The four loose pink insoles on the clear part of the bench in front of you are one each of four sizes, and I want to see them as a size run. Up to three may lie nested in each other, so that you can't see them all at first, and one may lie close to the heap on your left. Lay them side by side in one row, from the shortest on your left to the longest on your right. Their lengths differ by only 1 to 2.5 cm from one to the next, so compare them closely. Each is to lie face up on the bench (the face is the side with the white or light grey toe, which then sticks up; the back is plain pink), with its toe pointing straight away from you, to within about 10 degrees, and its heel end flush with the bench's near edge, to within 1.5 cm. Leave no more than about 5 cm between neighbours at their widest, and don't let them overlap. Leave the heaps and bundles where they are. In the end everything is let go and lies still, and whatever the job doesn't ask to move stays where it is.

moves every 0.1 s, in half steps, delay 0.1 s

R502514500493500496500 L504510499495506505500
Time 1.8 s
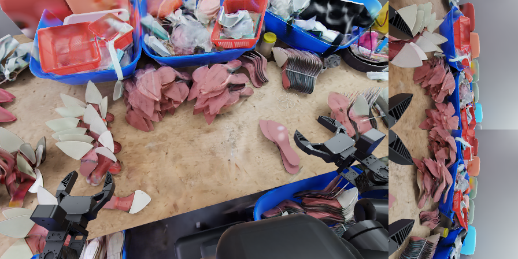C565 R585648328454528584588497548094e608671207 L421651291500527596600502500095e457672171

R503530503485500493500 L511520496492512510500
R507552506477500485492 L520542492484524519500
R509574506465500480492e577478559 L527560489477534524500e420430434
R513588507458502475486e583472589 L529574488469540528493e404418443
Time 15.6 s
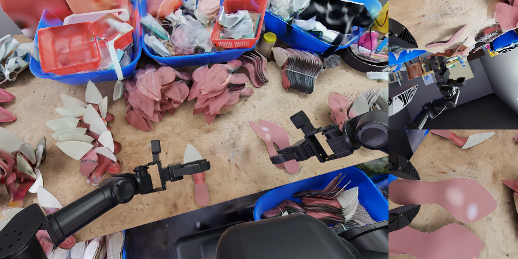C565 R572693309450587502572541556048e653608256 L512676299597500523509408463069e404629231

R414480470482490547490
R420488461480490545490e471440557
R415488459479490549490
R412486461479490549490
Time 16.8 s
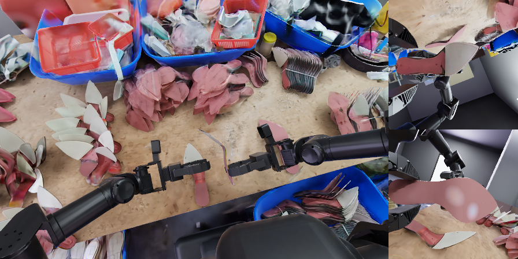C565 R524679292405506470494592539048e631606288 L512676299597500523509408463069e404629231

R496500499
Re505506495
hold
hold
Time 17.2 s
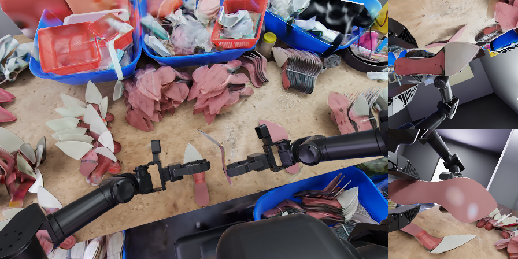C565 R523679292405503469491592537048e629608289 L512676299597500523509408463069e404629231

hold
hold
L520498504
L541498509
L555498512
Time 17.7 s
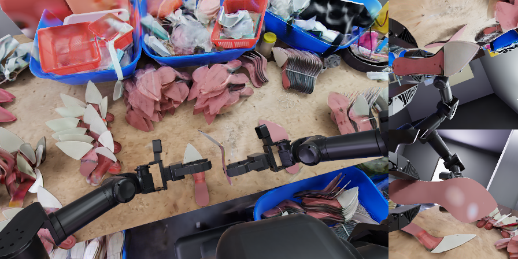C565 R523679292405504469491592538048e630608289 L514676300597501523510408463069e405629233

L556500508
L543500507
L532500505
L516502503498500500460
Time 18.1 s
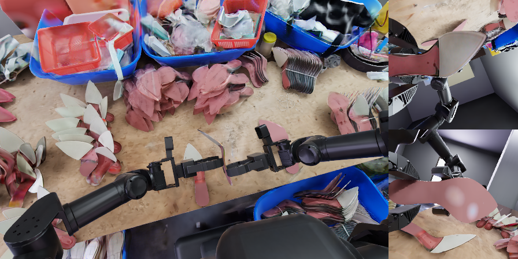C565 R523679292405503469491592538048e630608289 L524675302597500523509408463069e408632238

L504504501498500500460
L500504500500500500465
L503498497500502498482
L503498497500502498482
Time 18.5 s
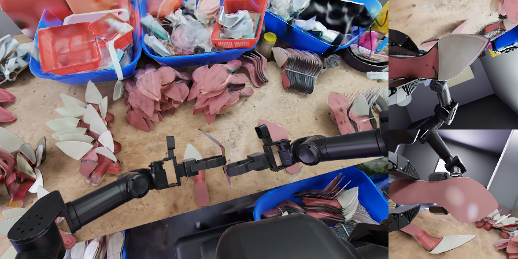C565 R523679292405503469491592538048e630608289 L525676303597501523510408463046e409632239

L503496497500500498482
L503496497
L503496497
L503496497
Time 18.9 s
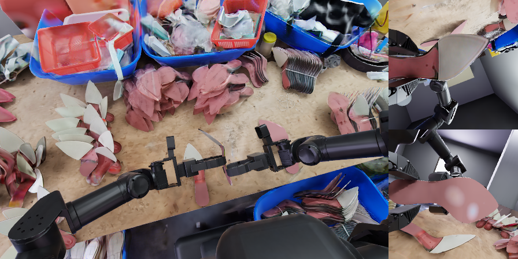C565 R523679292405503469491592538048e630608289 L525676303597501523509408463046e409633239

L503496497
L503496497
L503498497
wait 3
R500502500500502498522
R500502500500502498522
R502502502500500500518
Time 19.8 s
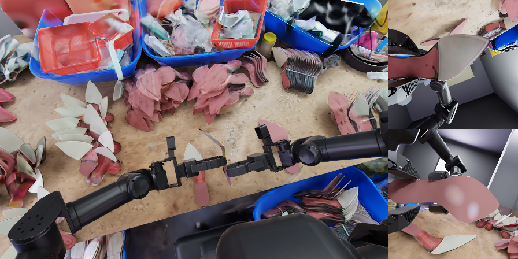C565 R523679291405504469491592538056e630608289 L525675302597500523508408463046e409633239

R501498504502500500508 L495504505
L494506507
R498496500 L495506505
L495504505
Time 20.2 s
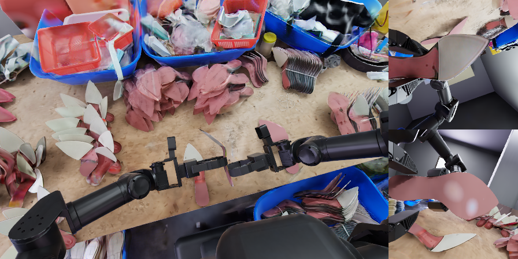C565 R523679292405504469492592538069e630608289 L526675302597499523508408463046e409633239

L498502502
R515498505
R533498509
R563510520501506484500 L486508497496500509490
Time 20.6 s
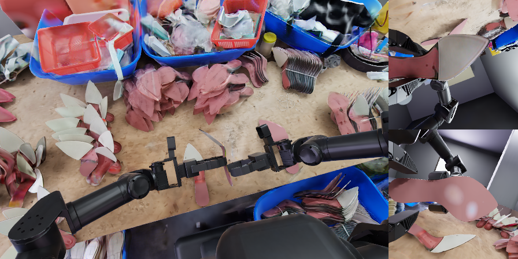C565 R525679292405504469491592538069e632607287 L525675302597500523508408463046e408632238

R584516526504510470500 L473514492494498517490
R590516527508514461507 L449520481490496529490
R589520525510518453507 L431530467484496537490
R587518523510518451510 L416532464482494545490
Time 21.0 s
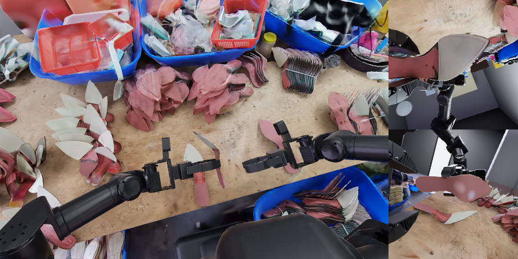C565 R542684296407528477517589541072e643603274 L517680300595518525525408470046e404627234

R585516524512518452507 L410534462481494551490
R584514526512518452508e543588382 L408534462481494551490
R582510528512516453506 L407534464483492552490
R585508532514516452507 L408536462481492551490
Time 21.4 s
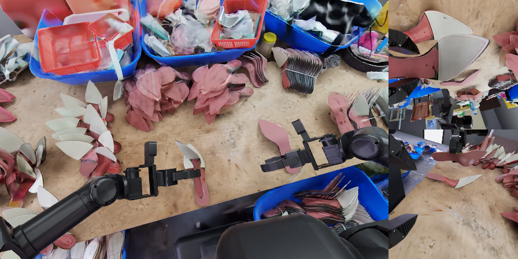C565 R561690300423563491554572542081e654612252 L497689293580555524559421485046e398617223

R586516527512518452505 L408536460481494551490
R588518521510518451500 L408536462481494551490
R588522517509516449500 L408538462481494551490
R584520518508516451500 L408538462481494551490
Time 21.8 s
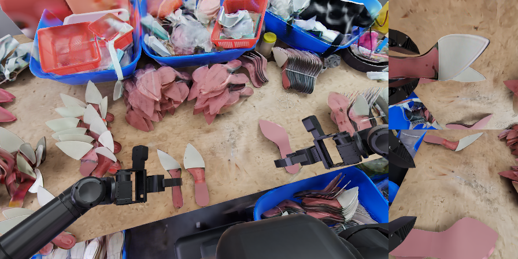C565 R580694306452587506582543538087e655617245 L477698285551584518586449499046e396612217

R581522515508514455500 L408538460479494551490
R567518512506512462500 L412538461479494549490
R554514507505510468500 L416538464482494547490
R538510504505506478500 L436544472486494536490
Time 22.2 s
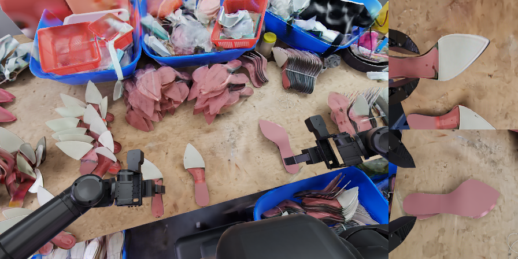C565 R595698310479597515594515532087e655616245 L459705278519598508598480508046e396611218

R524508501503504486500 L456552478489496524490
R512506501502504492500 L477550485493498513490
R502504498 L494542491
R501502496 L501522494e503498513
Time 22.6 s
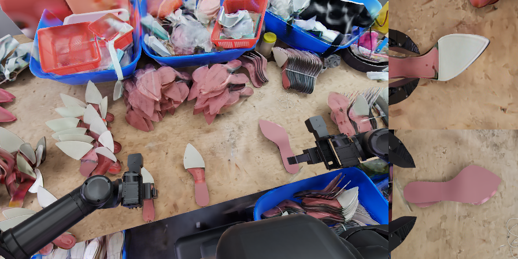C565 R601699311492598518596503528087e655615245 L449714274500600501599500512046e397613222

L501510496e502494509
hold
hold
hold
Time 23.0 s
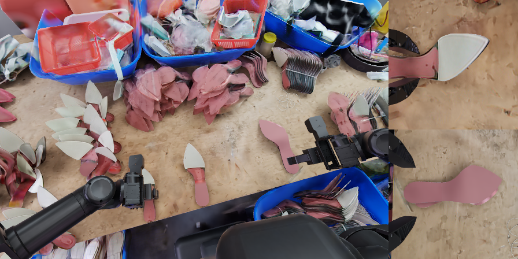C565 R601699311492598518596503528087e655615245 L449716274500600500599500512046e398613223

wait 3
R494510519508500502495 L500502498500500500520
R485518540518498504495 L500502498500500500520
R476530556527498508485 L500502498500500500517
R471536569533498509487 L500502500500500500508
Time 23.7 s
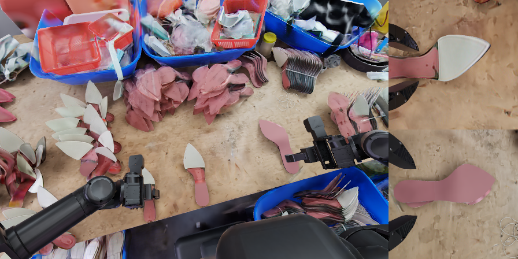C565 R600702317490596527596502528083e655615245 L449716274500600500599500512060e398613223

R476538544519498506489 L500482500
R485534521508498502495 L500464500
R495528515 L527448508503502484500
R496526509 L552442515509502467500
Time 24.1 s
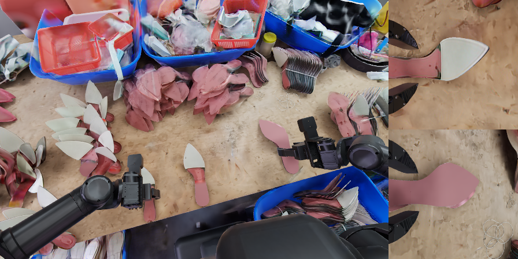C565 R596709326487591539596502529071e655614249 L450712273502600500599498512065e397612221

R499514506498500500464 L571448521514500454506
R502506500498500500464 L581458521513500448506
R500502500500500500471 L584466520513502448509
R500500500500500500482 L582468519513500448506
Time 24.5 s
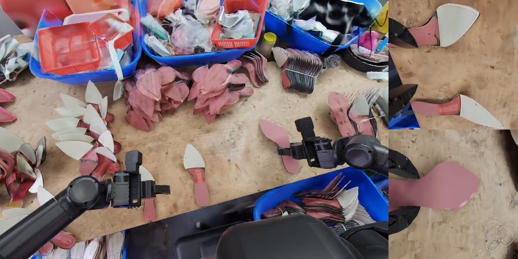C565 R595711327487591539596502529053e654611252 L466702277536593509593463509070e396611216

R500500500500500500482 L582468517512500445507
R500500500500500500482 L580470519512500445505
R500488500 L580472519511500447506
R500478500 L582470517511500447500
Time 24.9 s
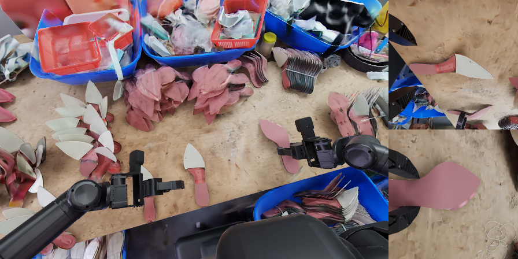C565 R596711326487591538596502529053e654612252 L484695282570570517570429504078e396613215

R495458503 L584470518512500445500
R494444507 L585472516512500445500
R496448509 L581476513511500449500
R496460507 L578480510508500451500
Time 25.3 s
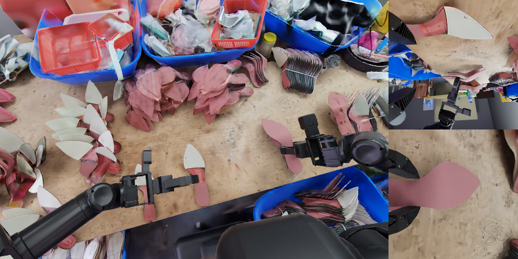C565 R596704326487592537596502529053e655615248 L502686287591534522536407495081e398619222

R497478503 L566484508507502459500
R497490505 L554490505507502467500
R497496503 L535492507505500477500
R498496502 L525494505501500484500e515516524
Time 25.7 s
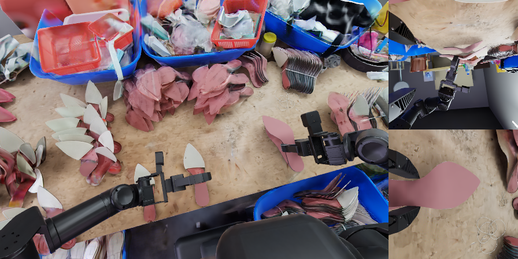C565 R596700326487592538596502529053e655615247 L515682289597505522508401488081e403627230

L511496504502498492500e507504514
L504502499
hold
hold
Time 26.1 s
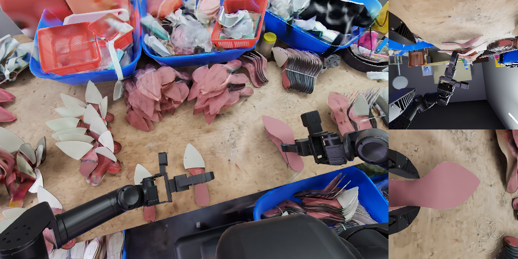C565 R595700326487591538596502529053e655615247 L517682289597500523503401487081e404629233

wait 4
R485496495498498508490 L500498502
R469494491494496517490
R444486484489494532490
R427480478485492542490
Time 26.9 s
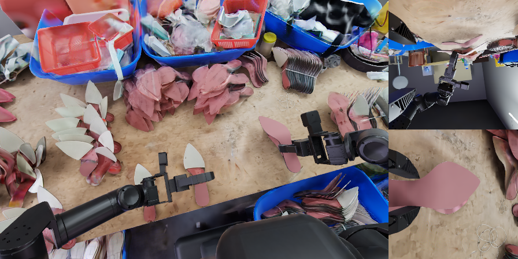C565 R590699325477591535594512531053e655616246 L517681289597500523503401487081e404629233

R414476473483492550490
R408474470483490552490
R404476469481490553490
R404476469481490553490
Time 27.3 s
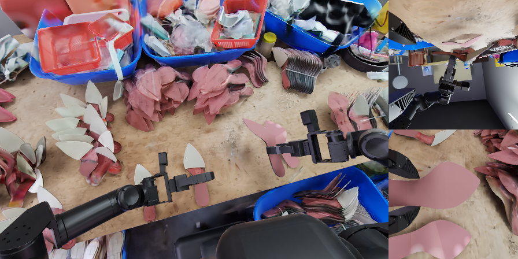C565 R570693319442579521580549534053e654615248 L517681289597500523503401487081e404629233

R409480468479490553490
R407480466479490553490
R411484465479490551490
R411490457477488550490
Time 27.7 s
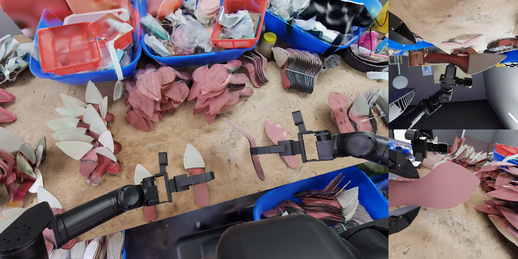C565 R551686314416554509554578531053e652606259 L517681289597500523503401487081e404629233

R413494457477488548490
R412492461479488549490
R425492468483490541490
R436494472487492534490
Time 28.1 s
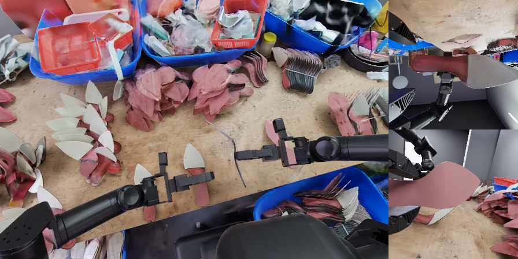C565 R530680306401515494513597520053e637603282 L517681289597500523503401487081e404629233

R457496483491496525490
R470500487493496515490
R487502495496498507490
R496502499
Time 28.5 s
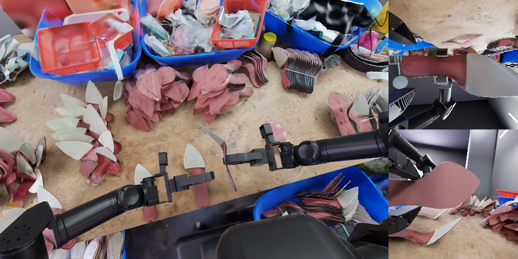C565 R522679303400499491498599514053e630609289 L517681289597500523503401487081e404629233

hold
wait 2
L520500504
L541500511
L555500510
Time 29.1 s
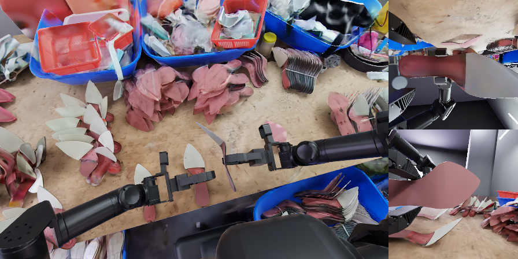C565 R522679303400498490496599514053e629609289 L519681291597500523503401487081e405629234

L555500510500502502500
L543500507
L534498505
L518502502498500500461
